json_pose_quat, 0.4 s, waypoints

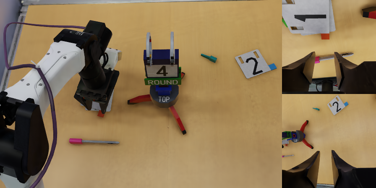R 298 -260 312, 75 15 -64, -15 -91 -39, 24. L 344 219 58, 0 1 -100, -23 -97 -1, 39. Camera 2 -2 854, 43 12 -90, 6 -99 -10
{"right": {"position": [0.298, -0.260, 0.312], "rotation": [0.152, -0.893, 0.152, -0.395], "gripper": 0.024}, "left": {"position": [0.344, 0.219, 0.058], "rotation": [0.005, -0.993, 0.115, 0.000], "gripper": 0.039}}

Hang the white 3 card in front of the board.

{"right": {"rotation": [0.152, -0.893, 0.151, -0.396], "gripper": 0.025}, "left": {"position": [0.348, 0.220, 0.028], "rotation": [-0.002, -0.994, 0.114, -0.007], "gripper": 0.040}}
